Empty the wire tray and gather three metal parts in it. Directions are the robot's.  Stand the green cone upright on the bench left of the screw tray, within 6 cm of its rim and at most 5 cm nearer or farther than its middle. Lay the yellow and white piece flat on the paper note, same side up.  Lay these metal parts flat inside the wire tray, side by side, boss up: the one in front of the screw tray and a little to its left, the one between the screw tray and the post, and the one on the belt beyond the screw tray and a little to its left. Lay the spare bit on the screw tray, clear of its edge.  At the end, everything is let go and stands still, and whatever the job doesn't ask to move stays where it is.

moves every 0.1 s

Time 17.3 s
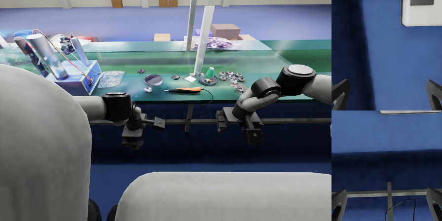C546 R562604316501600500400501502089e621537258 L471615314501600500498500400089e414527261

L492493493 B500500498
L484484484
L472476476
L466471472
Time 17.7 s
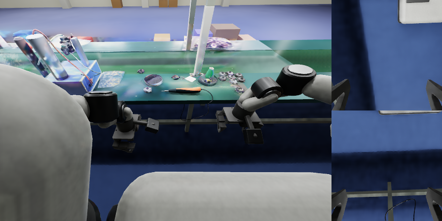C546 R562604316501600500400501502089e621537258 L464609307501600499496499400089e414518250

L462468469e510453433
L462466470
L462464473
L462464473
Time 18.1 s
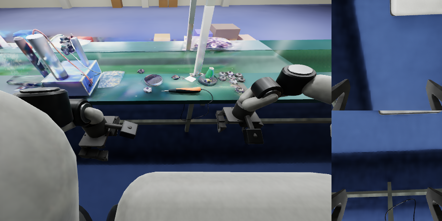C546 R562604316501600500400501502089e621537258 L450597295501600498497498400089e420504223

L463466471
L464466470
L465469470e531513437
L466470471e529521445
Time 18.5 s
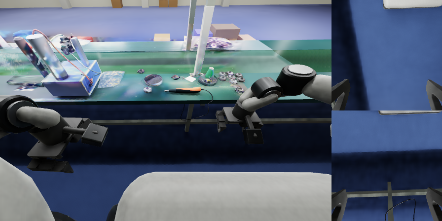C546 R562604316501600500400501502089e621537258 L437585282502600497497497400089e431504199

L479480486
L493490497
L502499499
L502500499
L502500499
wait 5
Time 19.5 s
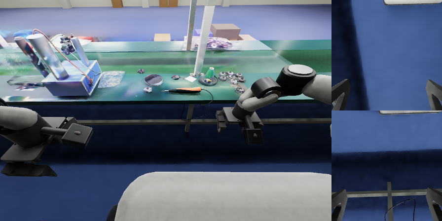C546 R562604316501600500400501502089e621537258 L433581280501600499498499400089e434507192

B505501500
B509502500
B514503500
B517505500
B519505500
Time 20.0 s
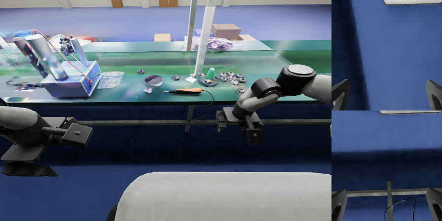C546 R565606323501600500400501502089e624538265 L436582287501600499498499400089e438508199

B519506500
B519506500
B519506500
B519506500
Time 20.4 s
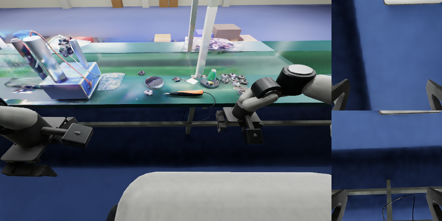C546 R563604322501600500400501502089e622537263 L434581286501600499498499400089e435507198

B519505500
B519505500
B519505500
B519506500
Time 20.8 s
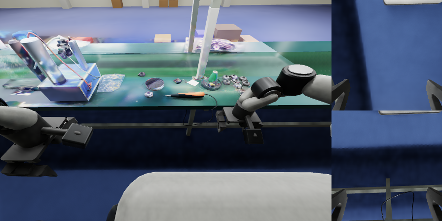C546 R560603324501600500400501502089e619536265 L431580287501600499498499400089e433505199

B519506500
B519506500
B519506500
B519505500
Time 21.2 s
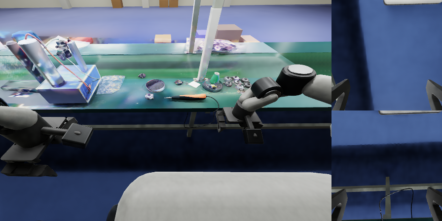C546 R564601326501600500400501502089e623534267 L435578290501600499498499400089e437504202

B519505500
B519505500
B519506500
B519506500
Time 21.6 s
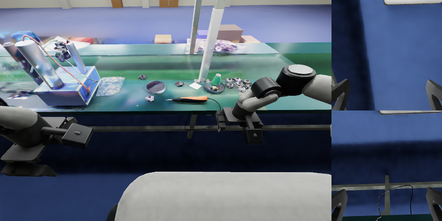C546 R561605323501600500400501503089e619538264 L432582288501600499497499400089e432507200

B519506500
B519506500
B519505500
B519505500
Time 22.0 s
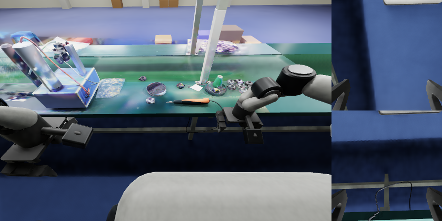C546 R564601325501600500400501502089e622534266 L435578289501600499498499400089e436504201

B519505500
B519506500
B519506500
B519506500
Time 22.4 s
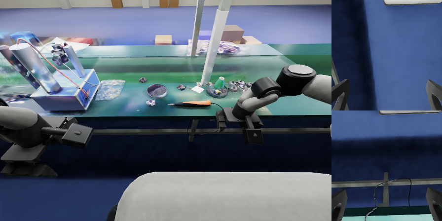C546 R564605325501600500400501502089e623538266 L435582288501600499498499400089e437507200

B519506500
B519505500
B519505500
B519505500
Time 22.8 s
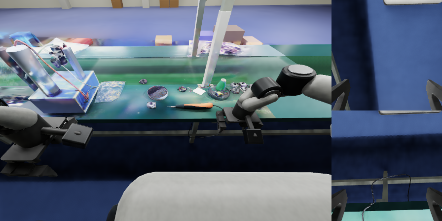C546 R563606323501600500400501503089e622538264 L434582287501600499497499400089e435508199

B519506500
B519506500
B519506500
B519506500
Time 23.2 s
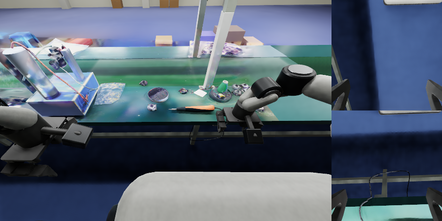C547 R562604322501600500400501503089e621536263 L433580286501600499498499400089e434506198

B519506500
B519505500
B519505500
B519505500
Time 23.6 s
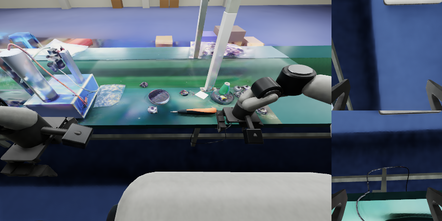C547 R563605319501600500400501503089e621538260 L434582285501600499497499400089e435508196

B519506500
B519506500
B519506500
B519506500
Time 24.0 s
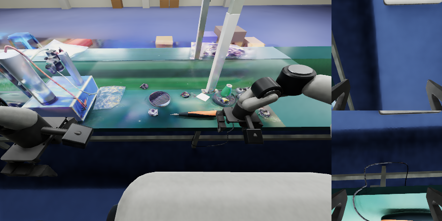C546 R561604322501600500400501503089e620537263 L432581287501600499497499400089e433507199

B519505500
B519505500
B519505500
B519506500
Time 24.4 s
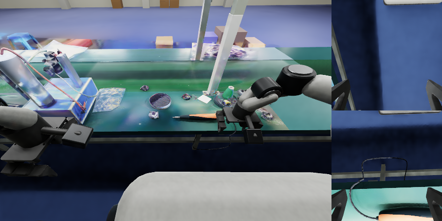C546 R562606323501600500400501502089e622538265 L434582287501600499498499400089e436508198

B519506500
B519506500
B519506500
B519505500
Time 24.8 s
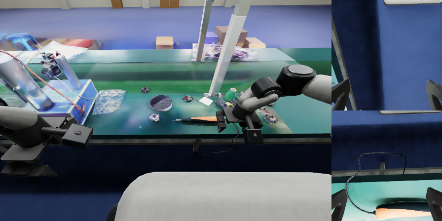C546 R563604324501600500400501502089e622537265 L435581288501600499498499400089e436506200

B519505500
B519505500
B519506500
B519506499
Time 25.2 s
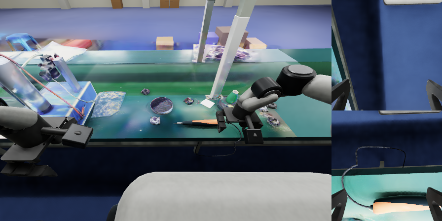C546 R562605322501600500400501502089e621538263 L433582286501600499498499400089e434507198

B519506500
B519506500
B519506500
B519505500
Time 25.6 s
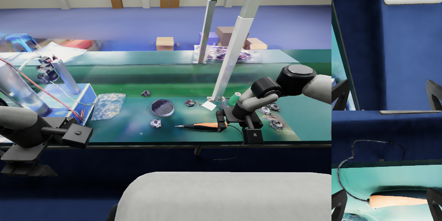C546 R562604321501600500400501504089e620537261 L432581287501600499496499400089e433506199

B519505500
B519505500
B519506500
B519506500
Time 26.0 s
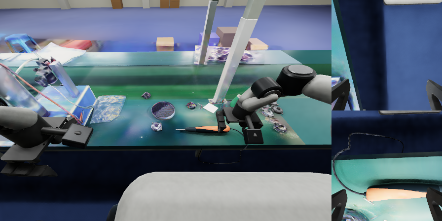C546 R560604322501600500400501503089e619537263 L431581286501600499497499400089e432506198

B519506500
B519506500
B518505500
B518505500
